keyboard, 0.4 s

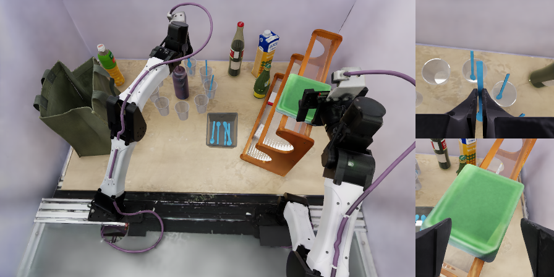R 311 522 391, 5 24 97, 100 -9 -3, 90. L -91 674 772, 7 43 90, 98 -17 1, 5. Camera 890, 0 89 46, 100 0 0

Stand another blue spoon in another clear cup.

L> a34 f11 w28 i3 q3 j1 x5
